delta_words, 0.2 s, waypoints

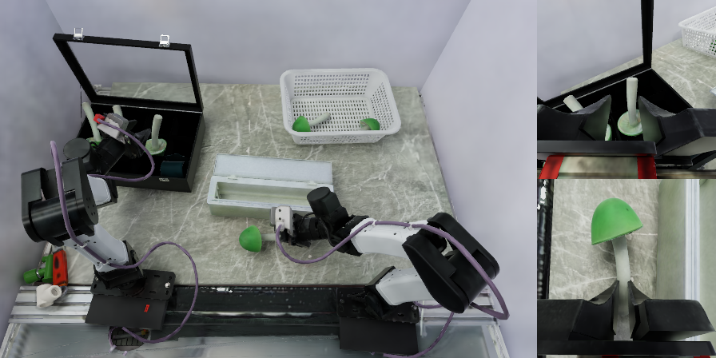R 53 904 339, -82 57 9, 1 -14 99, 12. L -329 772 599, 46 -2 89, 88 16 -45, 44. Camera 939, 2 87 50, 100 -2 0

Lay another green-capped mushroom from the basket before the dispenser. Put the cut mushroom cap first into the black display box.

R left 3 down 3 away 4 tipaway 2 tipleft 2 close 12 L left 2 near 16 tipnear 4 cw 1 tipright 1 open 1
